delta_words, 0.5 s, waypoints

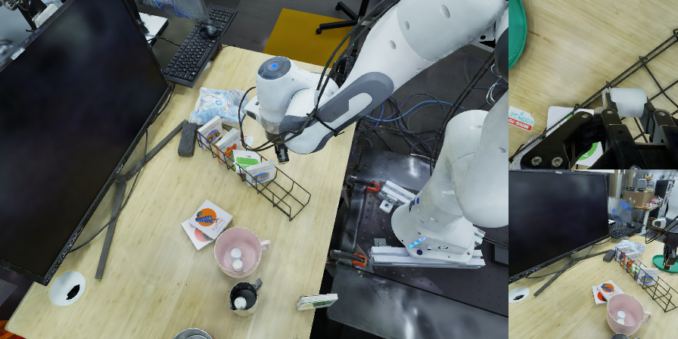R 79 831 550, 11 99 2, 12 0 -99, 27. Camera 972, 0 85 52, 100 0 0

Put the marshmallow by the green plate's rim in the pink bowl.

R left 92 up 10 near 185 tipaway 1 cw 1 tipright 7 open 1
